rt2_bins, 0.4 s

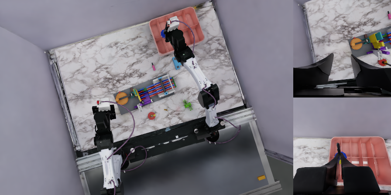R 643 -191 190, 92 10 -39, 9 -99 -6, 6. L 302 271 218, 76 -9 -64, -20 -97 -10, 56. Camera 228 49 1462, 5 -1 -100, -29 -96 0

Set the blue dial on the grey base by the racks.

0 68 160 142 183 193 156 255 162 51 130 151 102 107 22
